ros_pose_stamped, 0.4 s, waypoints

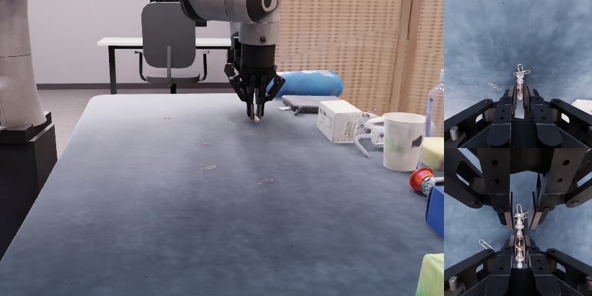R 524 336 29, 0 9 -100, 100 7 1, 11. L 523 383 54, 3 -58 -81, 100 8 -2, 17. Camera 388 -736 258, 5 96 -29, 100 -5 2
right_pose: {position: {x: 0.5245, y: 0.3364, z: 0.0286}, orientation: {x: -0.680, y: -0.732, z: -0.035, w: 0.032}}
right_gripper: {position: 0.0108}
left_pose: {position: {x: 0.5226, y: 0.3827, z: 0.0541}, orientation: {x: 0.644, y: 0.701, z: -0.215, w: 0.220}}
left_gripper: {position: 0.0165}

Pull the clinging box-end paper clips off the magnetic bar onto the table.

right_pose: {position: {x: 0.5272, y: 0.3357, z: 0.0297}, orientation: {x: -0.673, y: -0.738, z: -0.031, w: 0.036}}
right_gripper: {position: 0.0001}
left_pose: {position: {x: 0.5255, y: 0.3814, z: 0.0476}, orientation: {x: 0.643, y: 0.702, z: -0.206, w: 0.228}}
left_gripper: {position: 0.0168}
